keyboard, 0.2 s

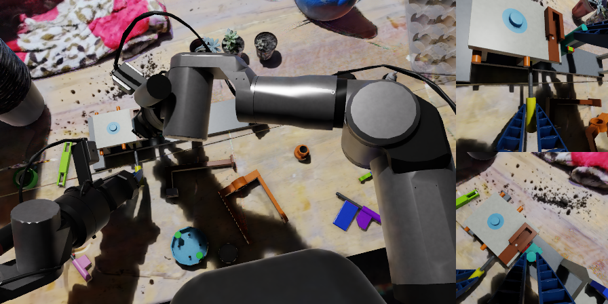R -162 746 323, -40 87 27, 56 0 83, 13. L -199 797 207, 29 74 61, 85 -50 19, 13. Camera 841, 0 95 31, 100 0 0

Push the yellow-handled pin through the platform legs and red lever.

R> x13 L> a1 w5 x13
